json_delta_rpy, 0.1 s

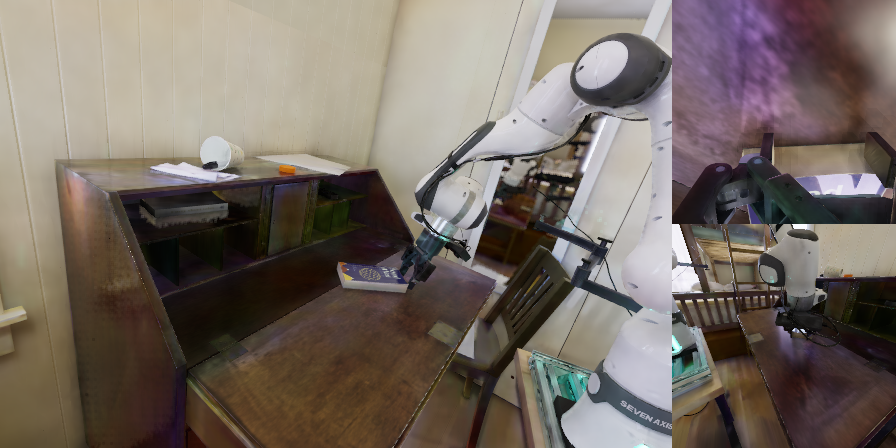R 432 -321 -1, 29 21 -93, -55 84 1, 70. Camera 349 594 448, 32 -89 -33, -91 -39 16

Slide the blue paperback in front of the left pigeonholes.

{"arm": {"position": {"x": 12.8, "y": 7.0, "z": 0.7}, "rotation": {"roll": 0.0, "pitch": -0.1, "yaw": 0.8}}}
